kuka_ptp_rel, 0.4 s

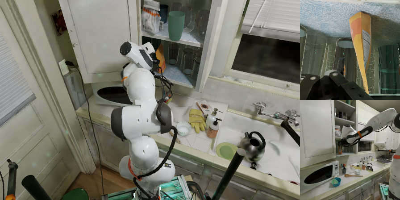R joints -21 -13 9 -119 -41 144 53, 618 -183 504, 56 -54 -63, 65 76 -7, 71. Camera -440 91 1193, 71 -17 -68, -24 -97 0

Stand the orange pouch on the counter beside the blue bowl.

PTP_REL {A1 -0.13, A2 -0.30, A3 0.14, A4 -0.39, A5 -0.25, A6 0.23, A7 0.44}
GRIP(70.3)
